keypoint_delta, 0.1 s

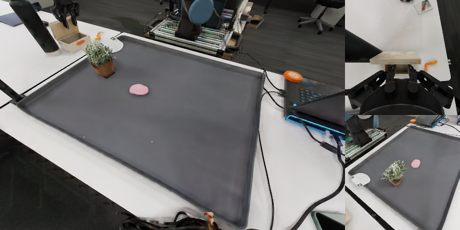R -513 303 794, -29 94 17, 51 0 86, 36. Camera 408, 2 80 59, 100 -3 0

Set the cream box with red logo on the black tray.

R535547537503503492508503500
